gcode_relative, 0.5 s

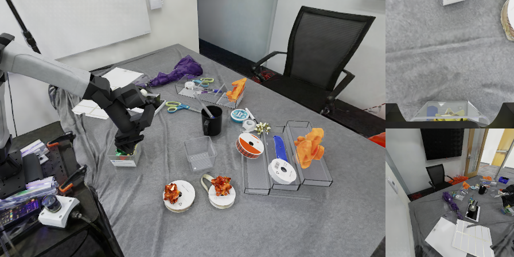R 367 -149 58, 21 -25 -95, -61 -79 7, 46. Camera 269 -727 623, 40 63 -67, 81 -58 -6

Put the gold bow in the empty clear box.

G91 G1 X34.1 Y-28.0 Z49.3 A-0.6 B-2.9 C2.1 S42.8
